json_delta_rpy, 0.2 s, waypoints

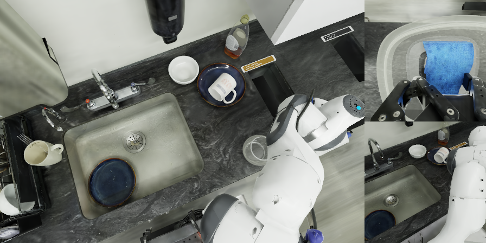R 378 -620 17, 0 0 -100, -3 100 0, 61. Camera 359 -116 884, 26 -10 -96, -36 -93 0

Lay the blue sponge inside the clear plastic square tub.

{"arm": {"position": {"x": 0.2, "y": 1.1, "z": 2.1}, "rotation": {"roll": 0.0, "pitch": -0.1, "yaw": 0.0}, "grip": 0.24}}
